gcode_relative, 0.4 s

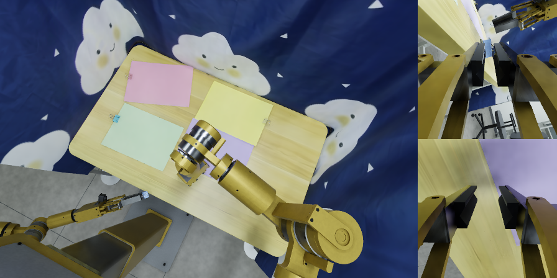R 375 -181 74, 2 -4 -100, 94 -33 3, 28. L 195 -2 35, 66 -75 0, -26 -22 94, 11. Camera 333 -240 893, 22 10 -97, 43 -90 1

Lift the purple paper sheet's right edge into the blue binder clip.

T1 G91 G1 X16.7 Y-11.0 Z-12.2 A2.2 B1.2 C20.2 S27.5
T2 G91 G1 X0.0 Y0.0 Z0.0 A0.0 B0.0 C0.0 S4.7
